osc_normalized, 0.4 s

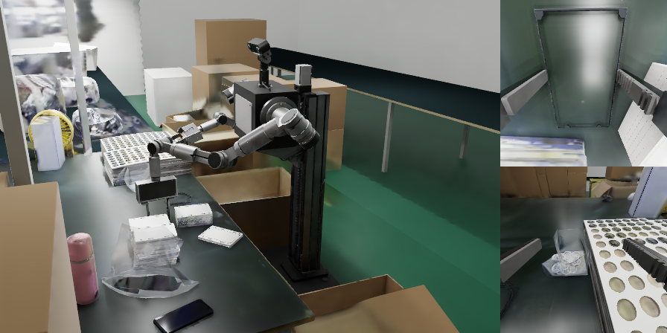R 446 -399 193, 94 0 -33, 1 -100 1, 92. L 557 42 12, 0 0 -100, -99 -11 0, 75. Base. Camera 748 1784 868, -30 -89 -34, -95 32 0

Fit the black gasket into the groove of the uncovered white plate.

[0.000, 0.000, 0.000, 0.000, 0.000, 0.000, -1.00, 0.000, 0.002, 0.114, 0.004, 0.002, -0.004, -0.53, 0.000, 0.000, 0.000]
